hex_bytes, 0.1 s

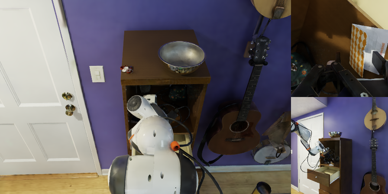R 87 936 830, 38 81 44, -67 57 -47, 56. Camera 1199, 0 68 74, 100 0 0

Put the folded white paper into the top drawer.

7FF7EF81A8008008005A4
